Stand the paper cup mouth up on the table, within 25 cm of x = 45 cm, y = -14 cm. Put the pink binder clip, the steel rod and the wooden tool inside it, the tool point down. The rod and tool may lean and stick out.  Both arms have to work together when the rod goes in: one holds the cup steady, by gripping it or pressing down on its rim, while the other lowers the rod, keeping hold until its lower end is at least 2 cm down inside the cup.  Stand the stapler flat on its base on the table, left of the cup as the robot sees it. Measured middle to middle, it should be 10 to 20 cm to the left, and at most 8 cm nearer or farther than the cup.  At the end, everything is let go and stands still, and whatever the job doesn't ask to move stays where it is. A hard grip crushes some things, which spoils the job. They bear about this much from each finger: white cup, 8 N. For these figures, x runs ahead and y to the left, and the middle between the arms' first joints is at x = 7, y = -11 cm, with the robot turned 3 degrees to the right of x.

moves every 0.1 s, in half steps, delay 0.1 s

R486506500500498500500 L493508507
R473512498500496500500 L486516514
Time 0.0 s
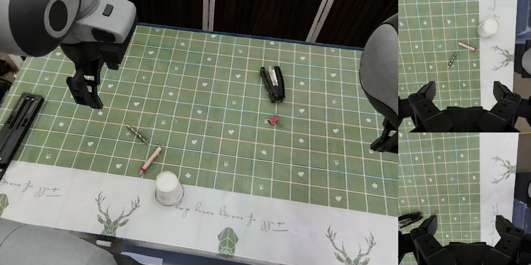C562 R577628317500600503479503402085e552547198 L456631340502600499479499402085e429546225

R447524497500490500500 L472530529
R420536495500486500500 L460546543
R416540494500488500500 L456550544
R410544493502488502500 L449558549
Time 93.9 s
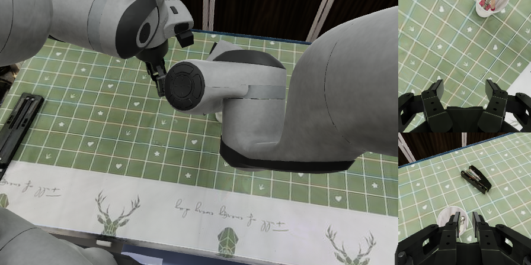C562 R527663360532580550584500445019e553541252 L478662365500600499545499411062e440539270

R600472465482500511500 L577522522500462500500
R597470464482498511500 L579524524502462500500
R568476471487498508500 L558518519502470500500
R566476471487496510500 L558518519502470500500
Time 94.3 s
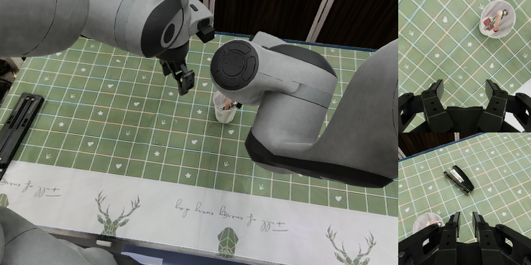C562 R541660357530585543583499444019e558539245 L488664367500600499559499419062e445540276

R568478471486496510500 L560516519500468500500
R580478469484496513500 L570516521502464500500
R565480475487496510500 L557514517502472500500
R569478475489496510500 L561514516502472500500
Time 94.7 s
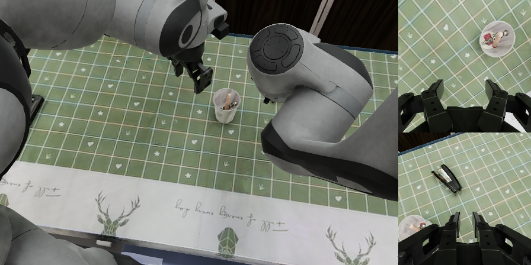C562 R552657354526589537583499444019e561538239 L496666369500600499570500429062e449542280

R570478472487496510500 L564512518500470500500
R580478471486496512500 L572510521502464500500
R563482476487498510500 L557508517500472500500
R568480473487498508500 L561508516500472500500
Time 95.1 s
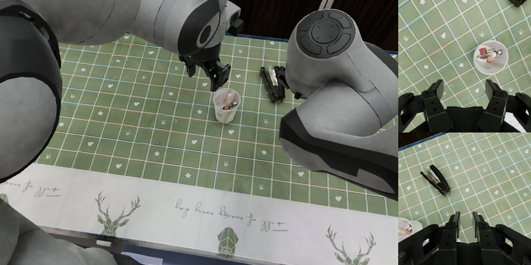C562 R562655352521592533583501445019e565539234 L505668371500600500579500439062e453544284

R570480470485498509500 L563508516500470500500
R582478466481496509500 L570506519500464500500
R562480472485496509500 L555504513500472500500
R564476471485496509500 L559504513498472500500
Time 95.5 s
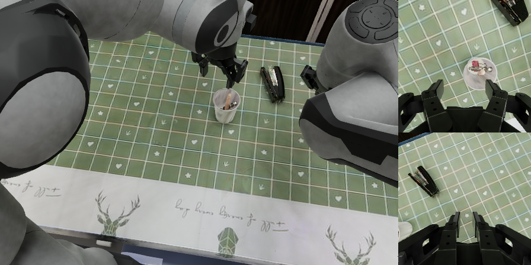C562 R574653349518594528583501444019e568539229 L514669373501600501587500450062e457546288

R566474473483496509500 L561506512498468500500
R578472471482498511500 L569506515496464501500
R560476480485498509500 L555504511496472503500
R562474482486496510500 L557508511496472503500
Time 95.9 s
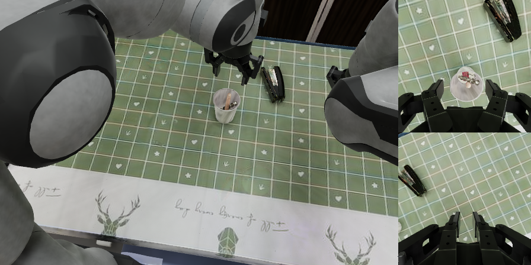C562 R584650345515596522583500444019e571540226 L522670375501600501593499462062e461548291

R565474479484496511500 L559514513496470503500
R577472477482496511500 L565516516498464502500
R560474484486496510500 L553512512498472502500
R562472484486496510500 L555518511498472502500
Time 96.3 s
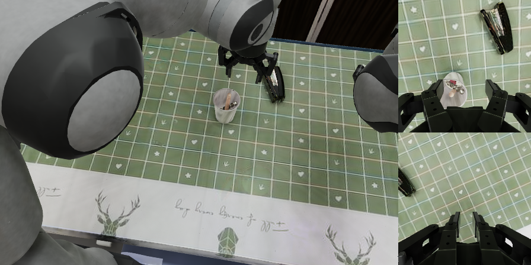C562 R595648342511598516583500444019e573540224 L531672377501600501597499475062e466552295

R566472481484496513500 L555522513496468503500
R577472477482496513500 L559524517496464503500
R560476484486496510500 L547518515498472502500
R565476487486496510500 L554522518498470502500
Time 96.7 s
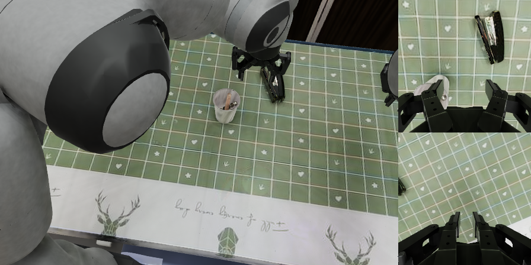C562 R605645339507599510583500444019e575540224 L539676378501600501599499489062e471556298

R567478487484496511500 L557524517498466502500
R571480486484496511500 L560524519498464500500
R554484493487496508500 L547518515498474500500
R540488497489496508500 L543518515498476502500
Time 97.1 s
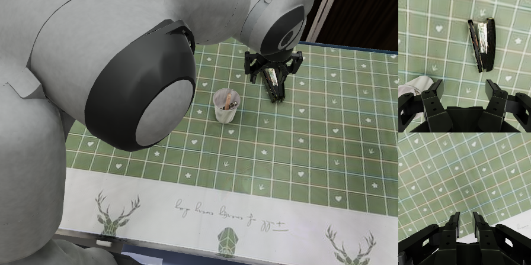C562 R615642336504600505583500444019e576540226 L547679380501600501600499502062e476561301

R524490500491496508500 L537514514496476503500
R518492499491496508500 L537512514498476502500
R516492499491496508500 L534510513498478502500
R514490500493496507500 L530508511498480502500
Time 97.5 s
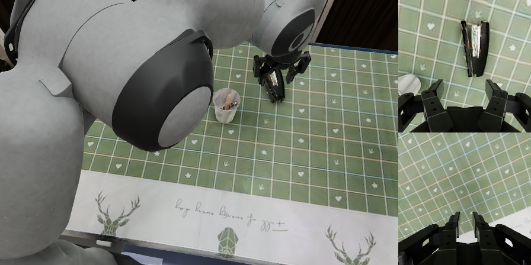C562 R619642335503600503583499444019e576540228 L552682381501600501599499512062e480565303

R510490500495496507500 L522504509498484502500
R505492503495496507500 L518502509498484500500
R500494502495496507500 L516502510498486500500
R498494502495496505500 L515502508498486500500
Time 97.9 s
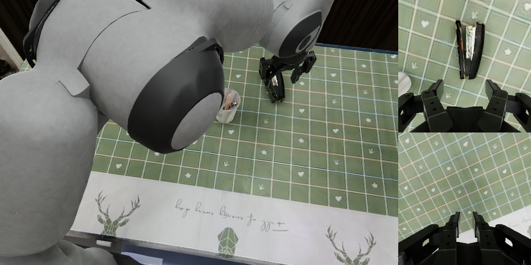C562 R620641335502600502583499444019e575540229 L556684382501600501598499517062e482568304

R498494502497496505500 L517502507498486502500
R498494502497496505500 L513500506498488502500
R499494504 L509498505498490502500
R500496502 L503496504498494502500
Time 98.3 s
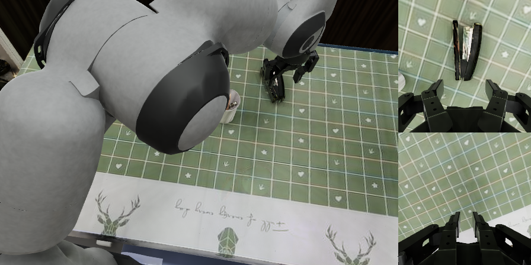C562 R620641335500600501584500445019e575540230 L558685382501600501598499521062e484569304

L498494502498494502500
L498492502498494502500
L498492502498494502500
L498492502
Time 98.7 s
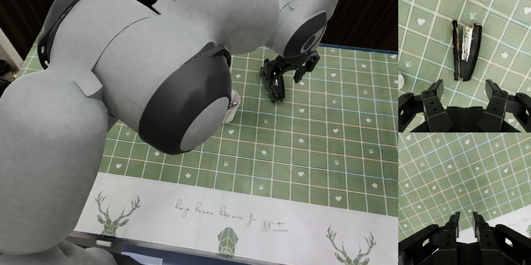C562 R620641335500600500584500446019e575540231 L558685383500600501597500522062e484570304

L500496500
hold
hold
hold
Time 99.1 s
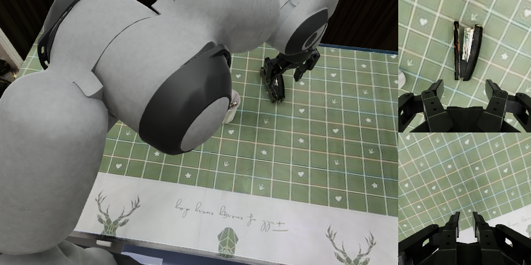C562 R620641335500600500584500446019e574540231 L558684383500600500597500524062e484570304

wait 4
L499510496
L501522492
L501546484
L501566480
L501580484
